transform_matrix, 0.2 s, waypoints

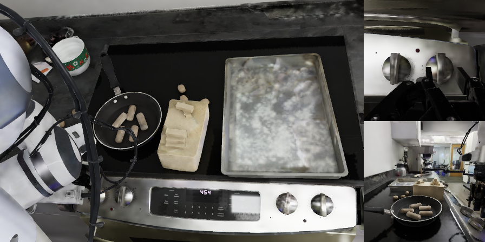R 353 235 44, 0 0 -100, -1 100 0, 39. Camera -4 -208 872, 56 22 -80, 14 -98 -17
matrix: -1.000 -0.011 0.004 0.353 -0.011 1.000 -0.004 0.235 -0.004 -0.004 -1.000 0.044; gripper: 0.039

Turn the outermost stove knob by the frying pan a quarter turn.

matrix: -1.000 -0.011 0.006 0.354 -0.011 1.000 -0.003 0.236 -0.006 -0.003 -1.000 0.025; gripper: 0.041
